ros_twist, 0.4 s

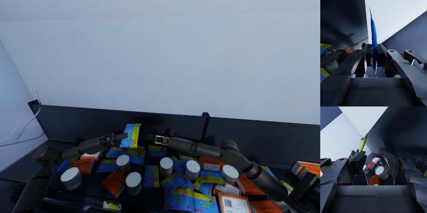R 537 35 269, 45 88 -12, 67 -43 -60, 36. L 532 169 274, 16 -96 25, -45 15 88, 8. Base. Camera 107 -1 653, 90 -1 -44, 0 -100 1

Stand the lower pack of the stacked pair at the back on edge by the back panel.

right_twist: {linear: {x: -0.041, y: 0.032, z: 0.010}, angular: {x: 0.41, y: 0.26, z: -0.08}}
right_gripper: {position: 0.041}
left_twist: {linear: {x: 0.000, y: 0.000, z: 0.000}, angular: {x: 0.00, y: 0.00, z: 0.00}}
left_gripper: {position: 0.002}
cmd_vel: {linear: {x: 0.000, y: 0.000}, angular: {z: 0.000}}
